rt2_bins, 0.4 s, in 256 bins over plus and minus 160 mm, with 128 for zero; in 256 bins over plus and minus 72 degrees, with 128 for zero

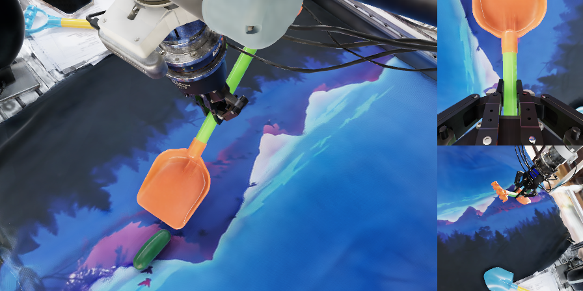R 511 73 146, 6 -28 -96, 98 20 0, 19. Camera 130 398 717, 46 -40 -79, -65 -76 1

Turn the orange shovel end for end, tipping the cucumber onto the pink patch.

0 126 171 108 179 138 122 254
